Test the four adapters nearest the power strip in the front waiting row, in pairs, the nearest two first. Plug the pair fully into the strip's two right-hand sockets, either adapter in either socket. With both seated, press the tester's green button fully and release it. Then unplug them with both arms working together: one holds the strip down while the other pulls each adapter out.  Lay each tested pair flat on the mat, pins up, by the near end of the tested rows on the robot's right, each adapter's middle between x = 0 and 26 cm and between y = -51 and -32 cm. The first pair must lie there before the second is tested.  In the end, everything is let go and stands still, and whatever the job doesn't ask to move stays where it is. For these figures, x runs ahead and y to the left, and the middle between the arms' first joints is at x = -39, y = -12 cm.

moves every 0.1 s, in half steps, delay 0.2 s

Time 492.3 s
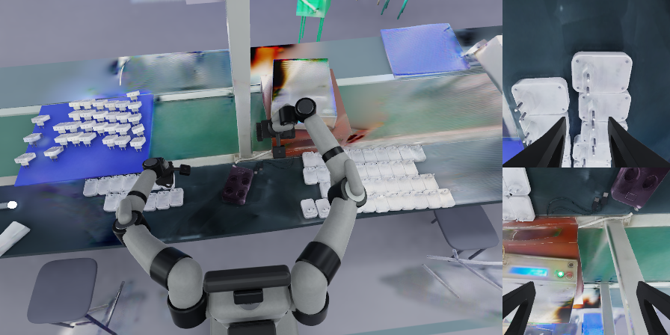C557 R516725429497594534400500492090e561685346 L403791415499600499508499400037e409704331

L503514505
L499502506
L501498506
L501496506
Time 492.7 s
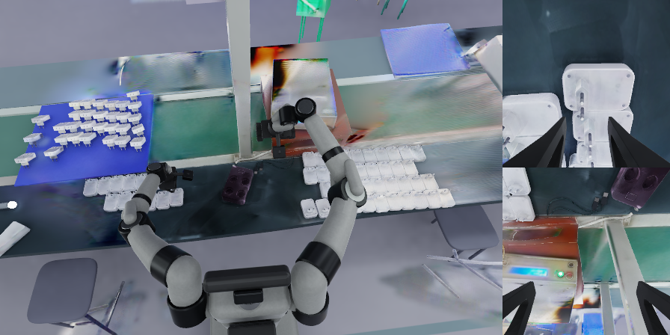C557 R516725429497594534400500492090e561685346 L405797414500600498508498400037e411707332

L501496506
L501498504
hold
hold
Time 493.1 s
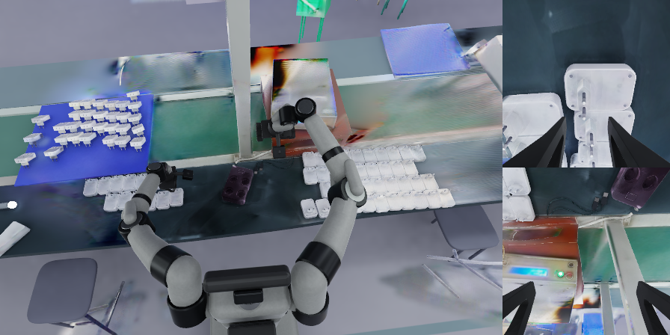C557 R516725429497594534400500492090e561685346 L405796414500600499508499400037e411708333

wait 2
L500514502
L500530502
L502546500
L505558495500500500500
L505550495
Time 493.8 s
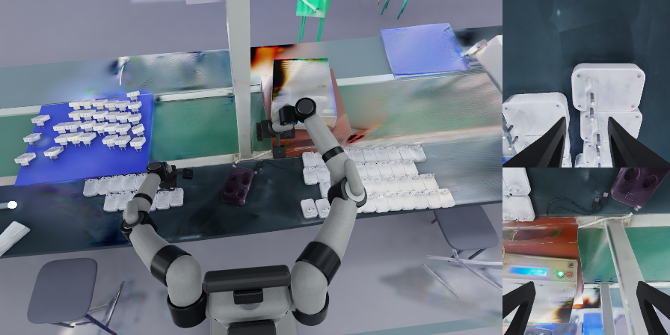C557 R516725429497594534400500492090e561685346 L404801416500600501508501400037e413710334

L505536497
L502518500
L502506500
hold
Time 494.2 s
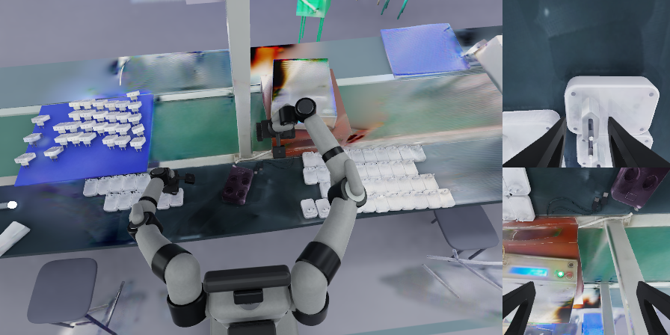C557 R516725429497594534400500492090e561685346 L405807416500600501508501400037e415714335

hold
L500504498
L500504498
L500502498
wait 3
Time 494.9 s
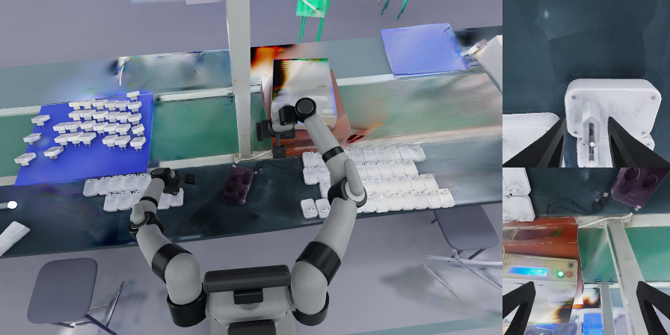C557 R516725429497594534400500492090e561685346 L405807416500600501508501400037e415714335

R495506497495502505500 L501502496500500500463
R490514494490504511500 L501504494500500500463
R481526488482506521500 L499504494500500500477
R470536485478506528500 L496506493498500500487
R462550480471508535500 L496488493500500498487
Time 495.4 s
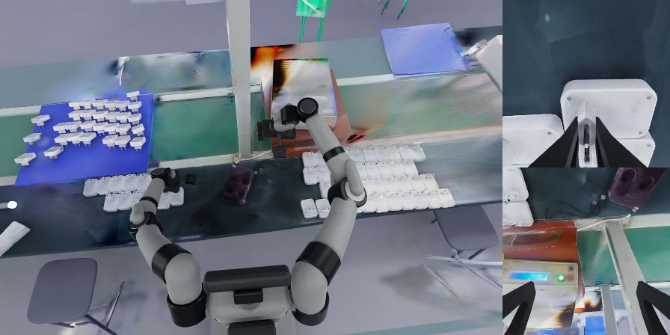C557 R516726429492595529400493495090e560686346 L406807416500600502507502400014e414714335

R460558479466510539500 L497468495501500498488
R460558477464510539500 L499444494511502485490
R457556475464510539500 L500422502523502474490
R457556475464508541500 L512414497534506461490
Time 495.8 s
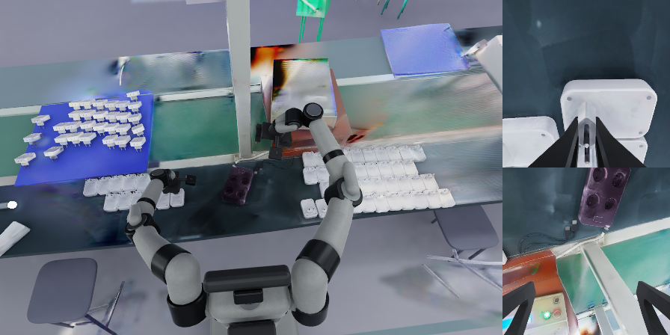C557 R509735425468594510406467507090e559691348 L408804414506600503506503400014e410711331

R459558475464508541500 L529420485537508454490
R459558473464508541500 L554434475538508450490
R459554473466508541500 L566450468538508450490
R459552475466508541500 L574458466537508448490
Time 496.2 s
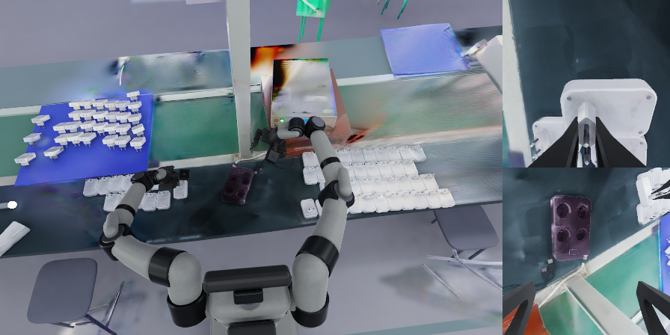C557 R501745421442581492420446525090e556700350 L416786415537588528504529404014e399706319

R459552475466510541500 L577460468537510448490
R457552475464510541500 L579460469537510448490
R459552475464510541500 L584456472539508448490
R459552475466508541500 L584452474541508445490
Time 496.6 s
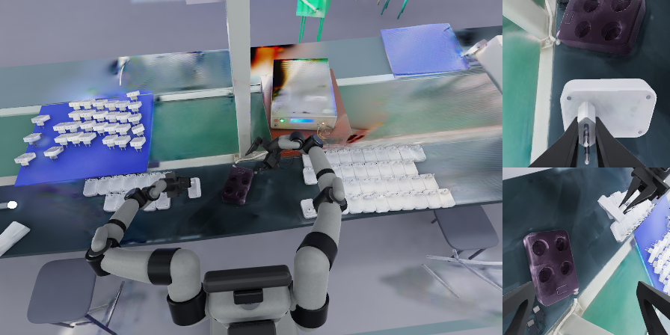C557 R494754417421559481440434544090e554713351 L433777408567559545512552415014e393708311

R459552475468508538500 L586456472539510446490
R451542475474506531500 L585464478534510453490
R444534472482504521500 L589468485531510458490
R444518478490502511500 L579478504520506473490
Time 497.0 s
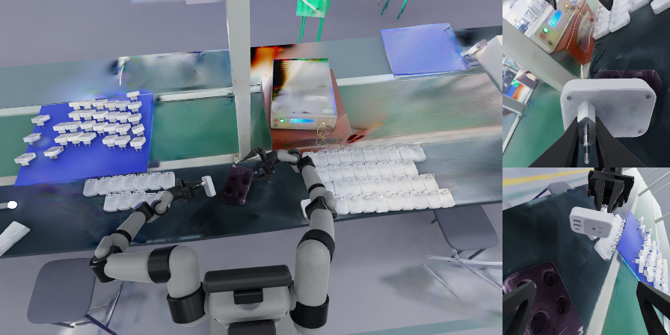C557 R486765412408532476461433563090e550725350 L451767403585513551530567432013e395719310

R448506481 L572488520511504485490
R460500487 L551494525505500495490
R473498490 L535492527
R489496498 L518496514
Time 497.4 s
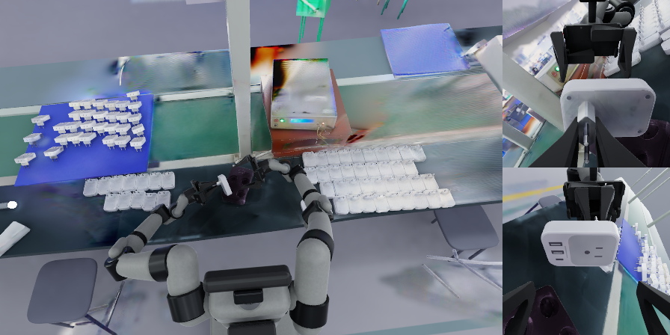C557 R477767408407528476463434565090e548728349 L464765405587500549536568436013e398727313

R496498499 L506494507
L499494504
L499496506
L499496506
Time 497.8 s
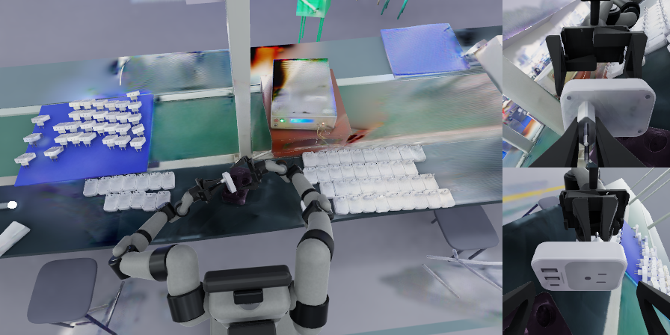C557 R476767408407527476464433565090e548728349 L466766406587500549536568436013e399729314

L499496504
L499496504
hold
hold
hold
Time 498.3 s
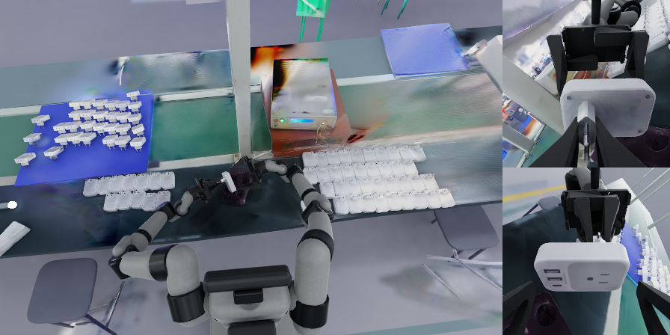C557 R476767408407527476464433565090e548728349 L465765407587500549536568437014e399729314

hold
R496502499
R493506497
R491508496
R494506499
R494504499
R493506496
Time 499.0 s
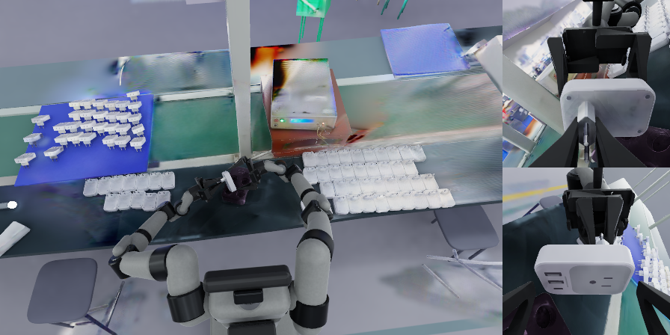C557 R474767408407528476463433564090e548728350 L465765407587500549536568437014e399729314

R490506494
R490508494
R490506492
R488504493
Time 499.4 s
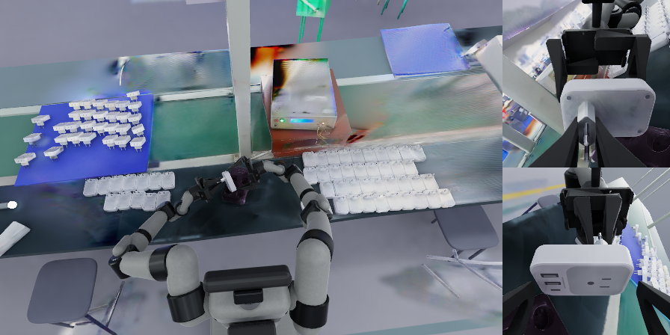C557 R474767408407528476463433564090e547728350 L465765407587500549536568437014e399729314

R488506493
R493506496
R490506494
R488506493
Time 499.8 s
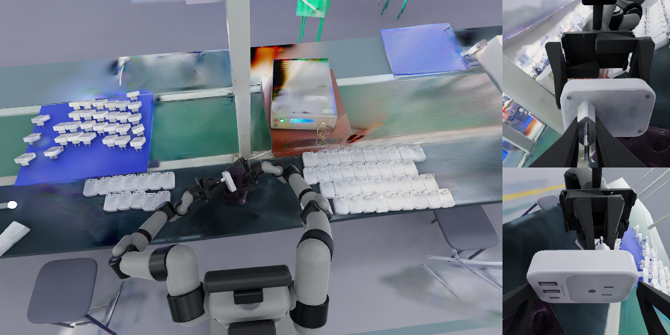C557 R472768407407528477464433565090e547728350 L465765407587500549536568437014e399729314

R488504493
R490504492
R495504495
hold
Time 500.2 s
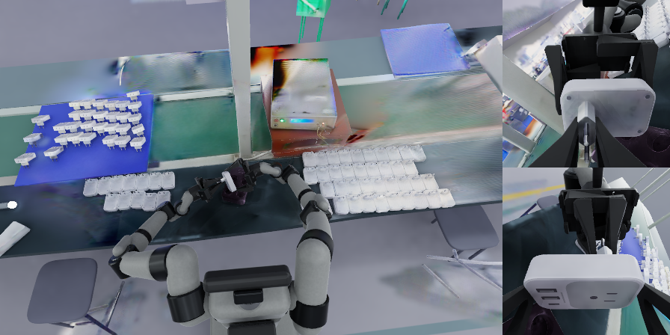C557 R470769406407528476463433565090e547728350 L465765407587500549536568437014e399729314

R498502499
R497502497
R500504498
hold
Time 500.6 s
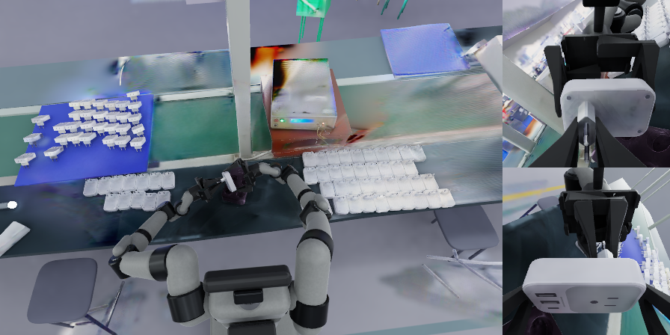C557 R469768406407528476463433565090e546728350 L465765407587500549536568437014e399729314

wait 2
R500500498500500502460
R500500498500500502460
R500500500500500502460
R500500500500500502460
R500500500500500500460
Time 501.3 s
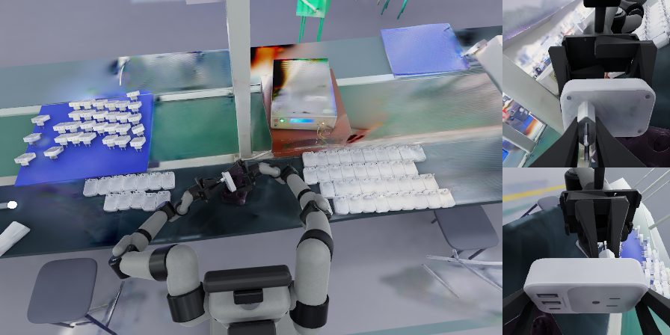C557 R469769406407528476463433565081e546728350 L465765407587500549536569437014e399729314

hold
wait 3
L500500498500502500525
L500500498500500500525
L500498500500500500522
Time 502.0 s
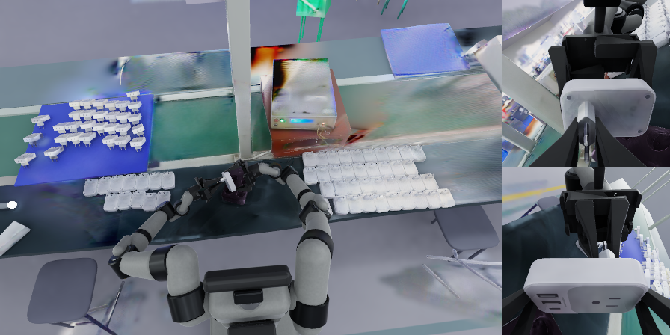C557 R469769406407528476464433565081e546728350 L465765407587500549536569437025e399729314

L500502500500500500505
hold
hold
hold
